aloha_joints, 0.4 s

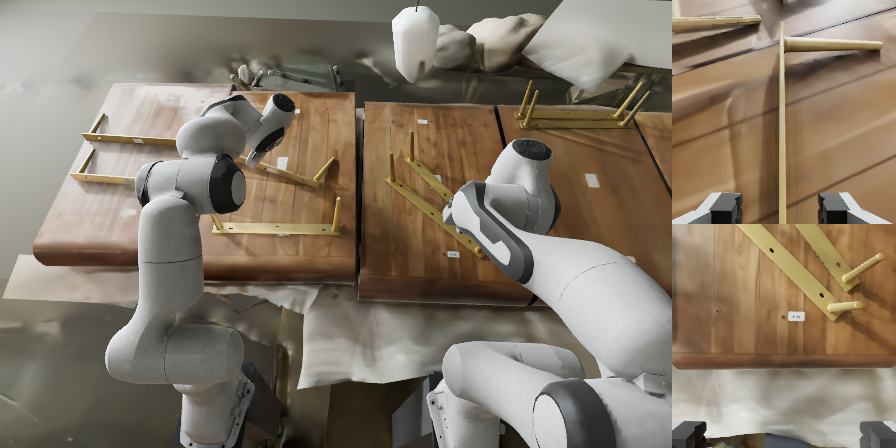R joints 1 -37 -1 -158 1 120 45, 336 -318 305, 0 2 -100, 0 -100 -2, 78. L joints 2 49 -10 -82 42 130 -56, 741 308 102, 14 39 -91, 94 -35 0, 38. Camera -182 4 1112, 54 3 -84, 5 -100 0
[0.041, 0.847, -0.173, -1.436, 0.730, 2.264, -0.972, 0.49, 0.017, -0.650, -0.013, -2.749, 0.013, 2.099, 0.787, 1.00]

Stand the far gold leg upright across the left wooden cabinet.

[0.028, 0.871, -0.164, -1.409, 0.732, 2.253, -0.991, 0.51, 0.017, -0.650, -0.013, -2.749, 0.013, 2.099, 0.787, 1.00]
